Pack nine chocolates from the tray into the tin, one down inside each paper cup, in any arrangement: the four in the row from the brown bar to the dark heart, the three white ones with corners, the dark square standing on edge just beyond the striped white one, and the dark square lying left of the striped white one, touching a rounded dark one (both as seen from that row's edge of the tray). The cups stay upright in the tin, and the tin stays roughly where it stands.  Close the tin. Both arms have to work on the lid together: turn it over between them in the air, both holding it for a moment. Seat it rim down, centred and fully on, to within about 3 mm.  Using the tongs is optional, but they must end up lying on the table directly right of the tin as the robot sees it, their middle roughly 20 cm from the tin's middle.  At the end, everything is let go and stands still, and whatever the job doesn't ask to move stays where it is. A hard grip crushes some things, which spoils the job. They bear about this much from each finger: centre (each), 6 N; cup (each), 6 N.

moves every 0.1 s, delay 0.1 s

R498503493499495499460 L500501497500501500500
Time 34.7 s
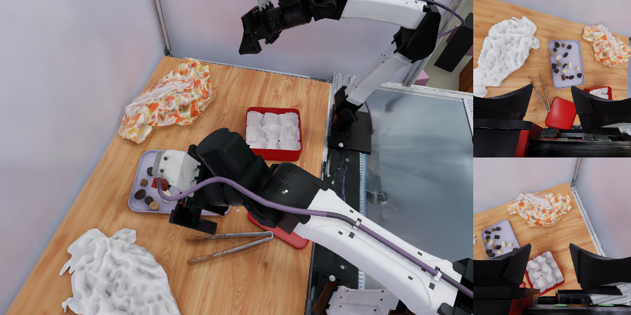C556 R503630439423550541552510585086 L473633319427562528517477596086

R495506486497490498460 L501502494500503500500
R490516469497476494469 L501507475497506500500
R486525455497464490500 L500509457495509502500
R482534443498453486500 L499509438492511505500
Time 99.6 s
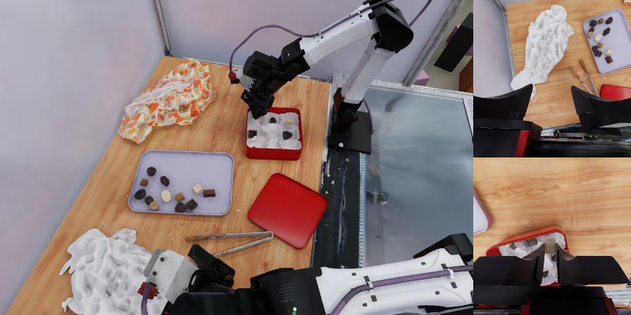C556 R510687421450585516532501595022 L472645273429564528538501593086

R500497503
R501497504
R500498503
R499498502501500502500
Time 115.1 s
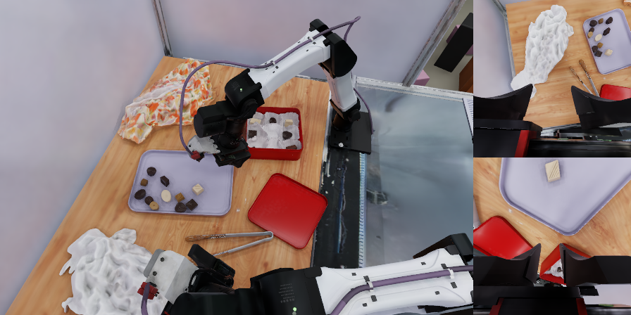C556 R490681367476596485450501587041 L472645273429564528538501593086

R438516468498481504500
R448520474498484503500
R471513486499488501500
R485504492499492500500
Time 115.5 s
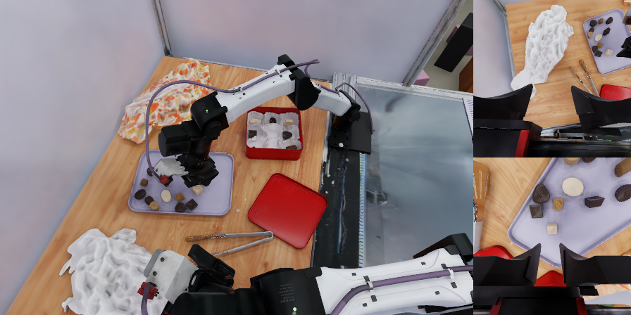C556 R468689356472593478436500577041 L472645273429564528538501593086

R499495499499495499500
R501490499
R502491500
R502491500
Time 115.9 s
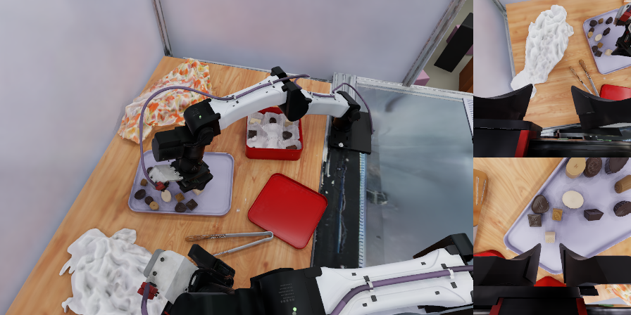C556 R465691355474594476433500574041 L472645273429564528538501593086

R502491499
R502491499
R501491499
R499491499
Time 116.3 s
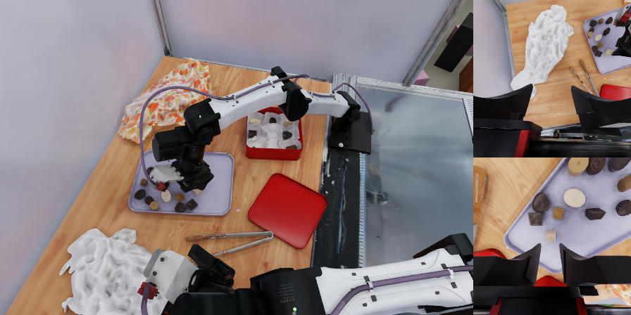C556 R466691355475594476432501573041 L472645273429564528538501593086

R498491499
R498491499
R499496500
hold
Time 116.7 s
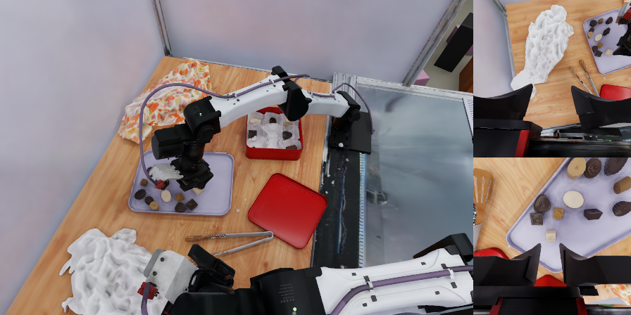C556 R466689355474593475432501573041 L472645273429564528538501593086

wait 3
R499502500500501501500
R497506500
R496512499
R492513498499501504500
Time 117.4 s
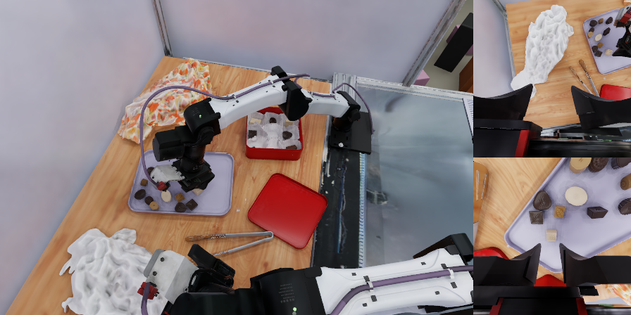C556 R467691355476594476432502573041 L472645273429564528538501593086

R493516498499501504500
R493515498499501504500
R490505497498501505500
R490499496498501506500
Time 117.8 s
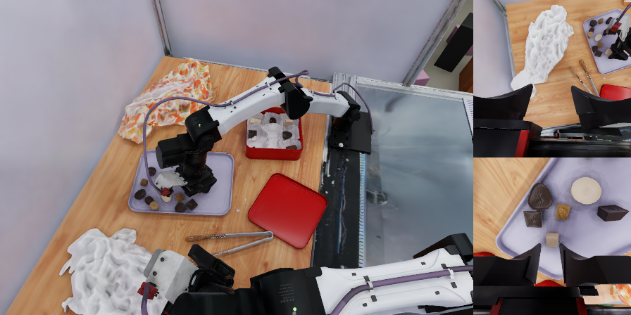C556 R468699356479595477432502573041 L472645273429564528538501593086

R490495497498501505500
R493495498499501504500
R493495498499501504500
R493495498499501504500
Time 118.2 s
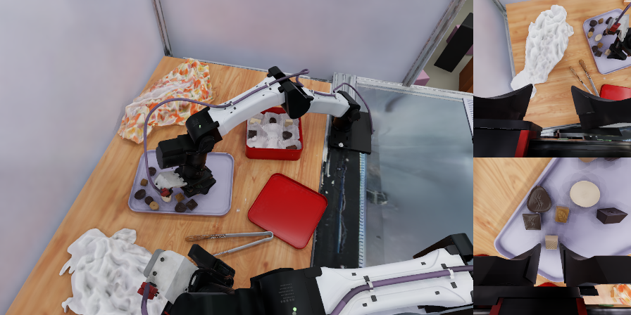C556 R467699356477594476432502573041 L472645273429564528538501593086

R494495498499501504500
R494495499499501503500
R495495499499501503500
R496496499
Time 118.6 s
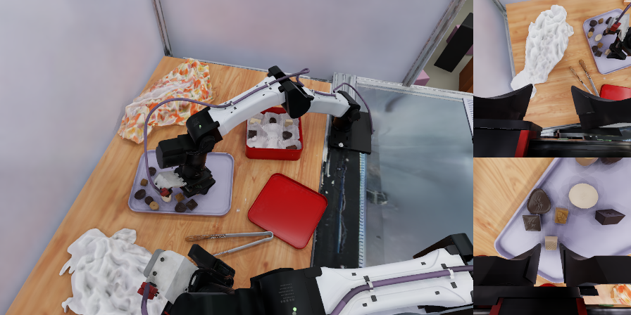C556 R467699355476594476432501573041 L472645273429564528538501593086

R497496500500501502494
R498497500500501501494
R500500500500501500488
R500501500500501499488
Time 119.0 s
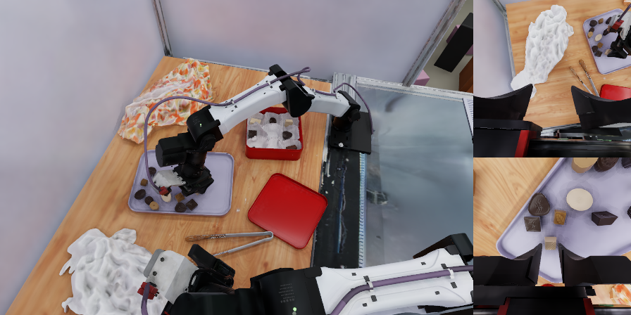C556 R466698355474593475432501573035 L472645273429564528538501593086

R500501500500501499488
R500501500500501499488
R500501500500500499488
R501501500500500499494
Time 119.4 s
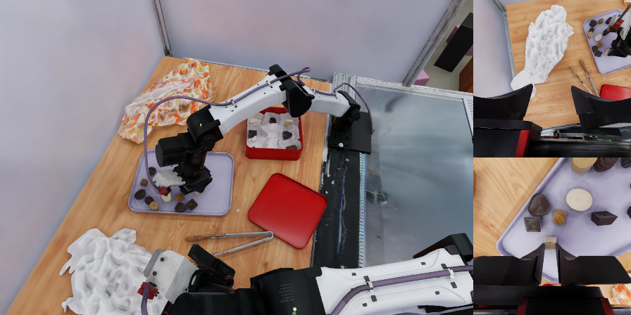C556 R465697355473593475432501574024 L472645273429564528538501593086

R502503501501500499494
R507499504502500497494
R511494505503500495504
R510473505502500495500
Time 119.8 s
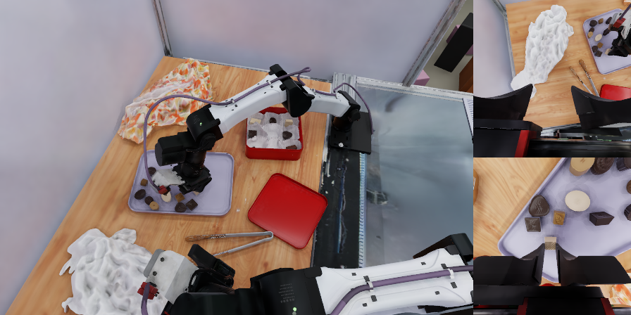C556 R466697355474593475432501574024 L472645273429564528538501593086

R507454503502500497500
R508448506500500500500
R516459512500500499500
R545490533503500493500
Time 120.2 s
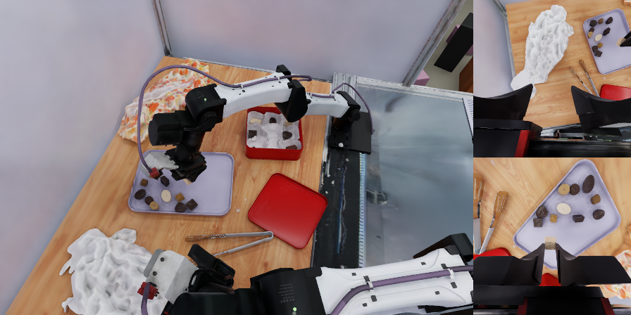C556 R463677354466590471433498574024 L472645273429564528538501593086

R558496545503500495500
R563489552500500501500
R548480548496499510500
R545488546496497511500
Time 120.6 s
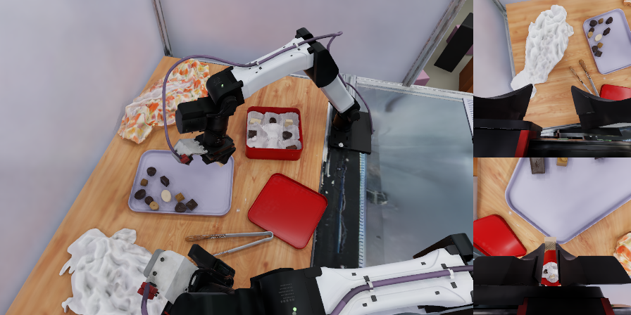C556 R486677371480596479435503576024 L472645273429564528538501593086

R553501547498496506500
R559508548498495503500
R561507548498495502500
R560506547498495503500
